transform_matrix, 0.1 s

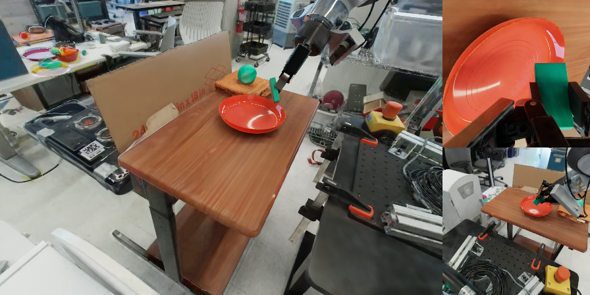R 537 -11 121, 16 66 -73, -30 74 60, 29. Camera 381 510 347, 39 -66 -64, -83 -56 6
matrix: -0.941 -0.298 0.162 0.537 -0.122 0.742 0.659 -0.011 -0.316 0.601 -0.734 0.121; gripper: 0.029

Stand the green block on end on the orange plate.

matrix: -0.693 -0.668 0.271 0.559 -0.391 0.664 0.637 -0.003 -0.606 0.335 -0.722 0.113; gripper: 0.000
